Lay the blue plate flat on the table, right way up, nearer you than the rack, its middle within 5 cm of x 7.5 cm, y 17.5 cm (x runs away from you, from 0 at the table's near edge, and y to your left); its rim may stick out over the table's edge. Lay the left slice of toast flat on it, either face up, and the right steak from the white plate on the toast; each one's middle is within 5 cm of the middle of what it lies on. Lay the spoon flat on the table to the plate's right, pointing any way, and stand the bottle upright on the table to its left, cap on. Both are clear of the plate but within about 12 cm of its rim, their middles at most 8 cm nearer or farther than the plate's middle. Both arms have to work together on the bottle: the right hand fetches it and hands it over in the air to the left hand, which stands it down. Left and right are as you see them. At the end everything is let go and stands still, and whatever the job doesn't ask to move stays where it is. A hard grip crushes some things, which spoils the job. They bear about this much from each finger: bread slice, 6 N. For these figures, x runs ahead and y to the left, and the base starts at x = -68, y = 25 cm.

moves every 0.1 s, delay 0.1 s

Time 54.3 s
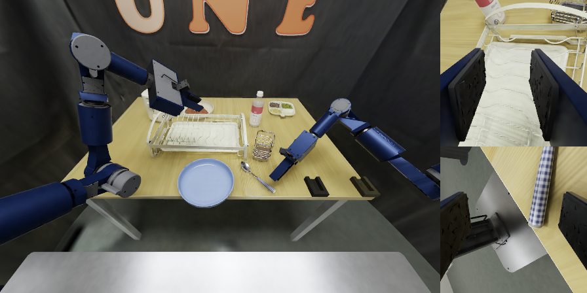C544 R546617325440570460549571551060e630577298 L479571374565562543526535410030e422585307 E500544

hold
R506495508504502496500e503492500
R523480529515509486500e511473500
R541459552527518477500e519455497
R552438563534525477500e522446492
R551430557533525482500e521452488
R535448535522517490500e513469490
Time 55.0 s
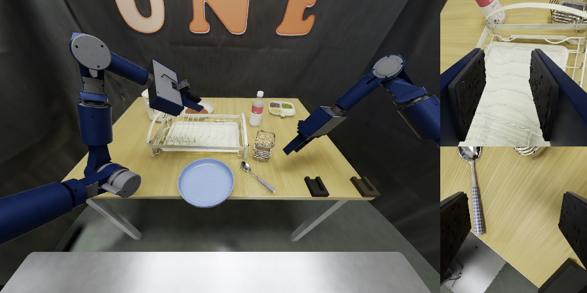C544 R565597348462592510581529551060e636562296 L479571374565562543526535410030e422585307 E500544

R514478512509506497500e505488495
R503496502
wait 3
B506499504
B510500508
B515500511
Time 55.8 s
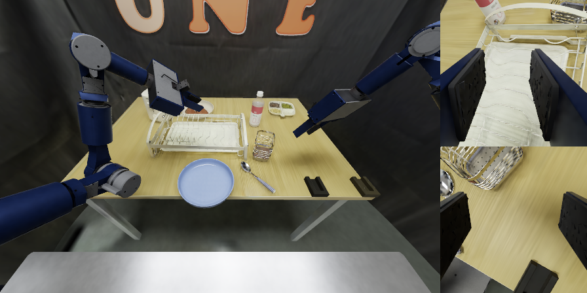C544 R571588355469591526587517545060e639555296 L479571374565562544527535410030e422585308 E500544

B518501512
B518502513
B519502513
B518503513
B518503513
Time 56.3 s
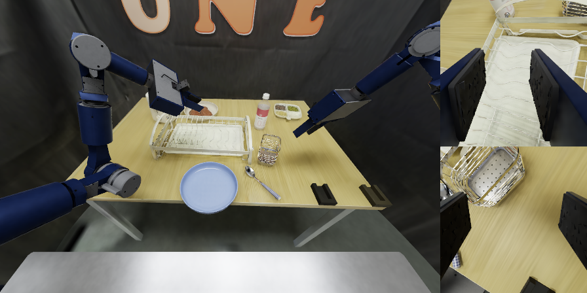C544 R574585358468591526587517545060e643553298 L482569377565562544527535410030e426583310 E500544

B518503513
B518503513
B519503513
B519503513
B519503513
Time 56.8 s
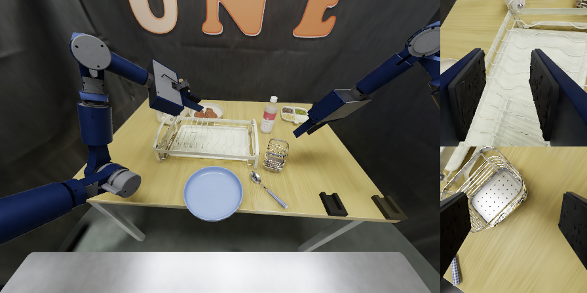C544 R573583358469591526588517545060e641550298 L481566378565562543527535410030e424580311 E500544

B518503513
B518503513
B518503513
B518503513
B518504513
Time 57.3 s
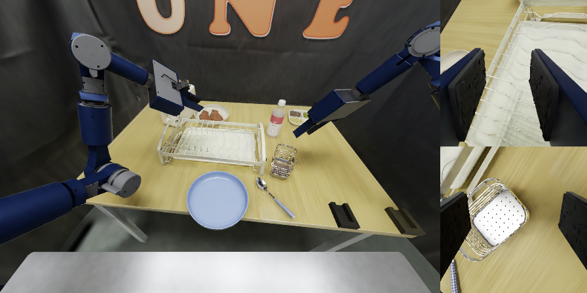C544 R574585359468591526587517546060e643553299 L482569378565562544527535410030e425583311 E500544

B518504513
B518504513
B519503513
B519503513
B519503513
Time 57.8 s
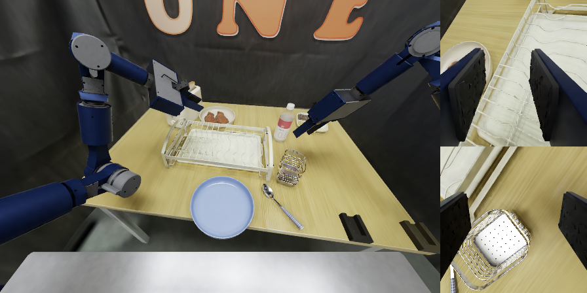C544 R574586357468591526587517546060e643554297 L482570376565562544527535410030e425584309 E500544

B518503513
B518503513
B518503513
B518503513
B519503513
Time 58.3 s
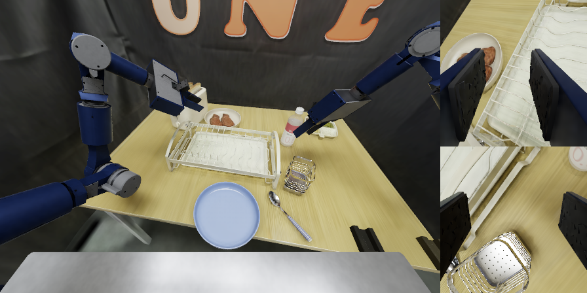C544 R576586354469591526588517545060e645554294 L485570374565562543526535410030e428584308 E500544

B519503513
B519503513
B518503513
B518503513
B518503513
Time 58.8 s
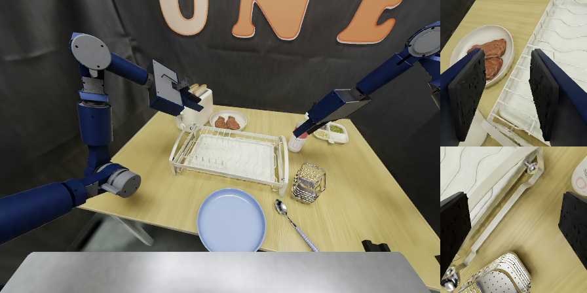C544 R570584357468591526587517546060e639551297 L478568375565562544527535410030e422582308 E500544

B518504513
B519504513
B519504513
B519503514
B519503514
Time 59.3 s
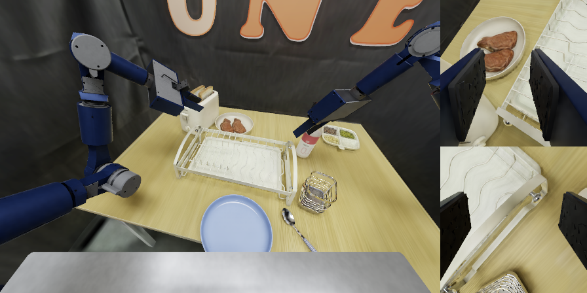C543 R573584358468591526587517545060e641551298 L481567378565562544527535410030e424581311 E500544

B518503513
B518503513
B518503513
B518503513
B519503513
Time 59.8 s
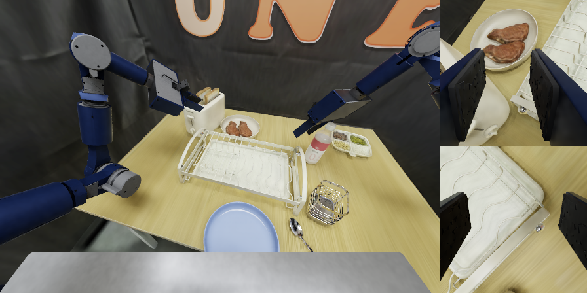C544 R575586356468591526587517545060e643554297 L483570376565562544527535410030e426584309 E500544

B519503513
B519503513
B519503513
B518503513
B518503513
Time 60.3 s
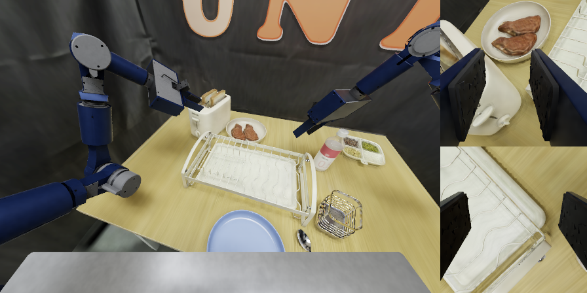C544 R574586354469591526588517545060e643554294 L482570374565562543527535410030e425584307 E500544

B518503513
B518503513
B519503514
B519503513
B519503513
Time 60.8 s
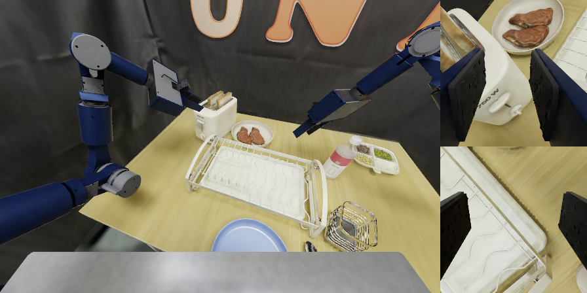C544 R572585356469591526588517545060e641552295 L481568376566562543526535410030e423582310 E500544

B514503509
B509502506
hold
hold
hold
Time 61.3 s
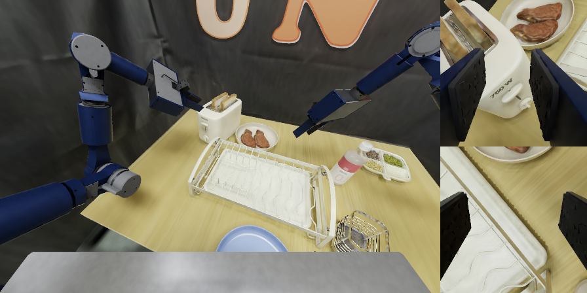C544 R575586352469591526588517545060e643554292 L483570373565562543526535410030e427584306 E500544

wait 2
L502500505499497498500e502501499
L507500518497491494500e508503497
L513501533495484490500e515504494
L517503543495479486500e521506492
L518505548496476485500e524507489
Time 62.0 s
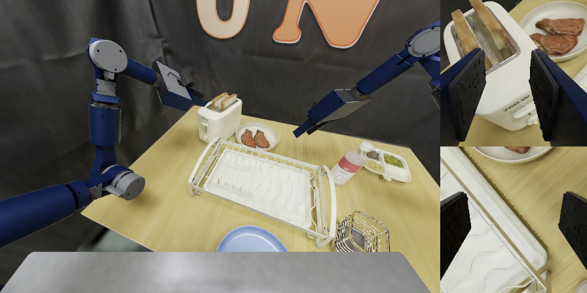C544 R575586352469591526588517545060e643554292 L487569383564557552546526415030e431584304 E500544

L517506547496476485500e526505488
L515505541498479487500e525504488
L514503532500483489500e522503489
L512502523501488492500e517503491
L508501512501493496500e510502494
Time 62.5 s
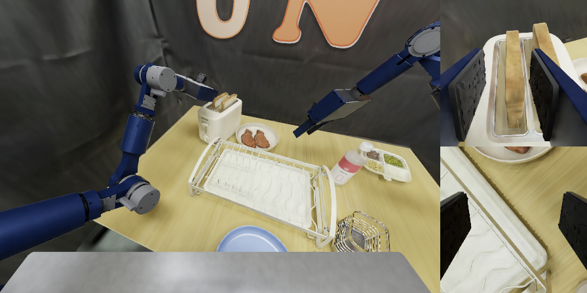C544 R575586352469591526588517545060e643554292 L495572405552544573580507440030e443587299 E500544

L503500504501497498500e504501497
hold
hold
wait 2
L503503502500501500500
L506506505500502500500
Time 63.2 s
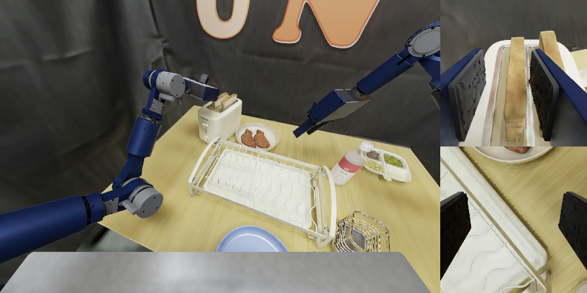C544 R575586352469591526588517545060e643554292 L497572408550542576582505443030e445588297 E500544

L505508506
L505508505500501500500
L505508504500502501500
L504507504
L503506504
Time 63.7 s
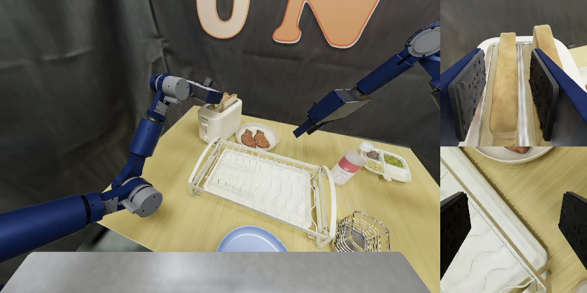C544 R575586352469591526588517545060e643554292 L501577410552543574580505441030e445587298 E500544

L502504503
L501505502
L501506502
L502504501500501500500
L501504501
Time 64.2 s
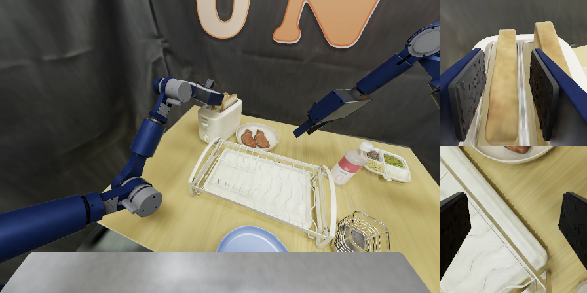C544 R575586352469591526588517545060e643554292 L502579411552543574580506440030e445588298 E500544

L501504502
L501504501
L501504501
L501504501
L500504501
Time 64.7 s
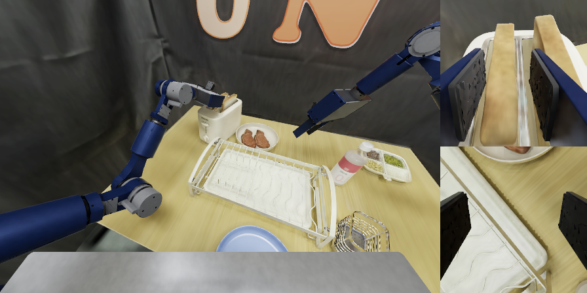C544 R575586352469591526588517545060e643554292 L502581412553543574580505440030e444588298 E500544

L500504501
L501504501
L501504501
L500504501
L500504501
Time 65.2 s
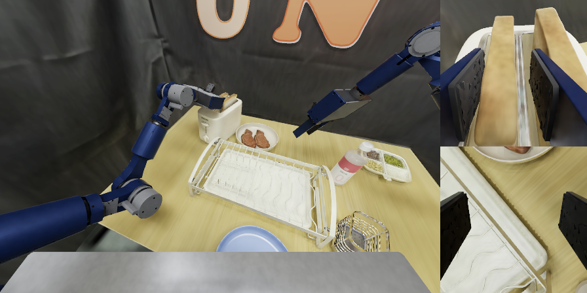C544 R575586352469591526588517545060e643554292 L503583412553543574580505440030e444589297 E500544

L500503501
hold
hold
L500500500500500500492
L500500500500500500492
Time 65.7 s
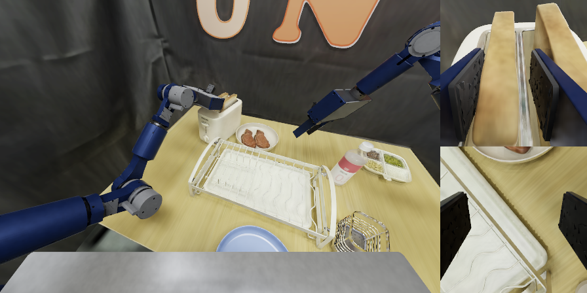C544 R575586352469591526588517545060e643554292 L503584412553543574580505440025e444589297 E500544

hold
hold
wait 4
L500500500500500500493
L500500500500500500493
hold
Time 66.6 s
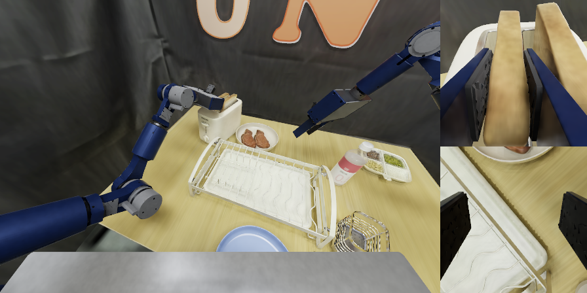C544 R575586352469591526588517545060e643554292 L503584412553543574580505440018e444589297 E500544

hold
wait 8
L500496500
L500492500
L500488500
L500486500
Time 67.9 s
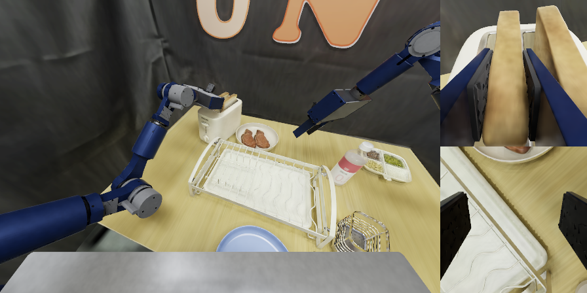C544 R575586352469591526588517545060e643554292 L503582412553543574580506440018e444588298 E500544

L500485500
L500489500
L500489500
L500487500
L500485500
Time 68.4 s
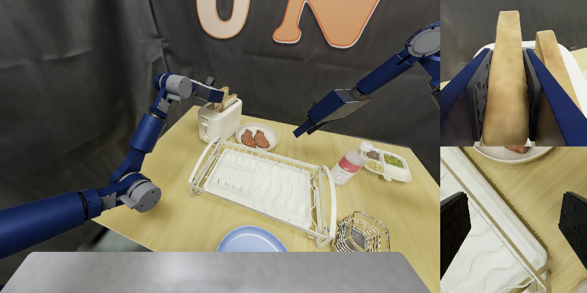C544 R575586352469591526588517545060e643554292 L502576413552543574580506440018e444584299 E500544

L500486500
L500489500
L500489500
L500487500
L500485500
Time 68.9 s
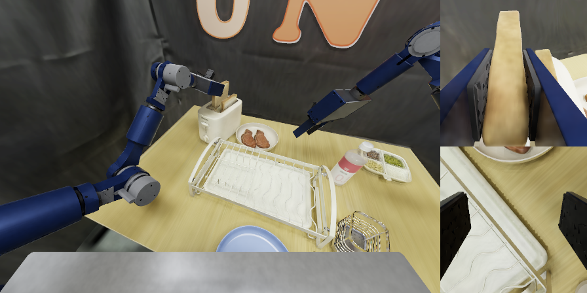C544 R575586352469591526588517545060e643554292 L502568413552543574580506440018e444579301 E500544

L500488500
L500490500
L500491500
L500494500
hold
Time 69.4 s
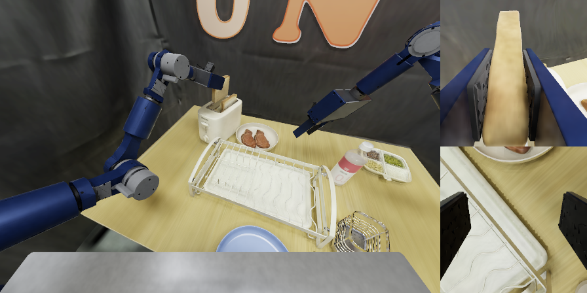C544 R575586352469591526588517545060e643554292 L503563413553543574580506440018e444575302 E500544

hold
hold
L498497500500500498500e497501501
L493489497500499495500e490504504
L487480491499498492500e481508507
L485475483498500489500e472510509
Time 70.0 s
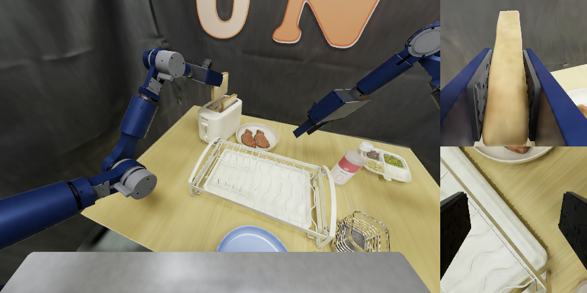C544 R575586352469591526588517545060e643554292 L500558411555539574581499441018e438577304 E500544

L488477473497502488500e466513509
L493484462496504489500e462515507
L500494451494506492500e460515505
L504505443493508495500e461513503
L506515440492509497500e463513501
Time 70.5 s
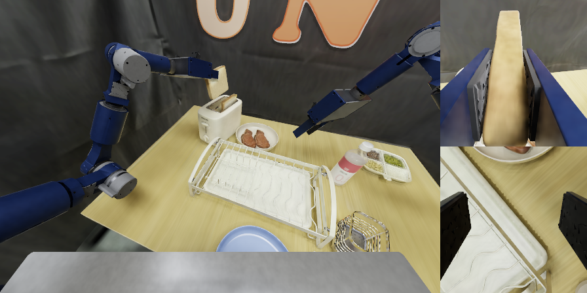C544 R575586352469591526588517545060e643554292 L497550391566534567574479437018e422583307 E500544

L506521444491508499500e468510500
L503521455493507501500e476506499
L501514474496504501500e486504499
L500506491e495501500
hold
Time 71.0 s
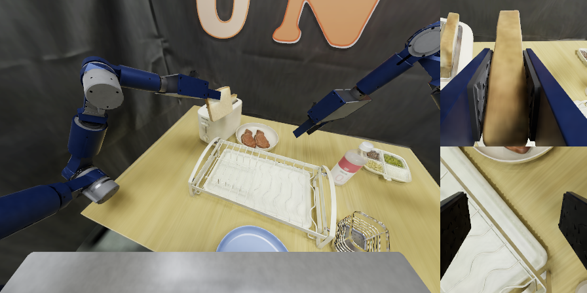C544 R575586352469591526588517545060e643554292 L500559368574540554566470432018e409587307 E500544

hold
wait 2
R499502503500502499500e498500502
R496508511500506499500e492501506
R492516519499511498500e486502511
R489523527499515496500e479503516
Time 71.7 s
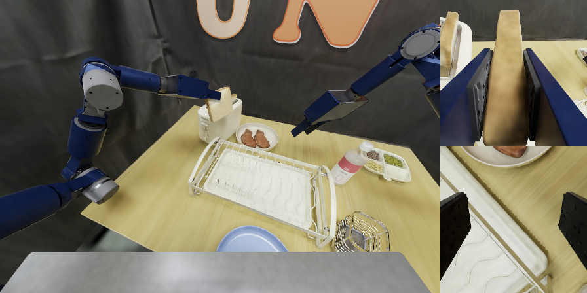C544 R574590357473592528592516536060e639554295 L500559368574540554566470432018e409587307 E500544

R486527533501518495500e473504518
R483530535503520494500e468505519
R483530537506520493500e464505519
R482527537508520493500e462505517
R481523536511519494500e460504516
